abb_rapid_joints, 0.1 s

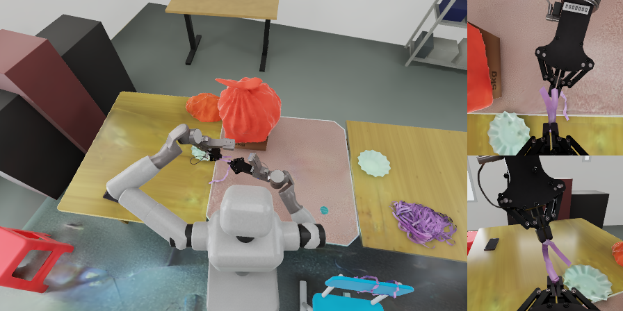R joints 10 22 -26 -121 20 31 30, 394 71 269, 42 90 -10, 91 -42 1, 2. L joints -115 55 94 -107 -37 42 -73, 399 115 318, 14 -40 -91, -97 13 -20, 2. Camera -189 19 1307, 51 3 -86, 1 -100 -2
T_ROB_R: MoveAbsJ [9.8,21.7,-26.0,-121.3,20.4,31.2,30.2], vmax, fine, tool0;
T_ROB_R: g_MoveTo 1.8;
T_ROB_L: MoveAbsJ [-114.6,54.7,93.6,-107.5,-36.8,42.0,-73.0], vmax, fine, tool0;
T_ROB_L: g_MoveTo 2.0;

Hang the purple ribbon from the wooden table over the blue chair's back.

T_ROB_R: MoveAbsJ [9.7,21.8,-25.9,-121.5,20.3,31.7,30.0], vmax, fine, tool0;
T_ROB_R: g_MoveTo 0.0;
T_ROB_L: MoveAbsJ [-112.9,59.5,96.1,-106.4,-33.9,36.8,-73.4], vmax, fine, tool0;
T_ROB_L: g_MoveTo 0.0;
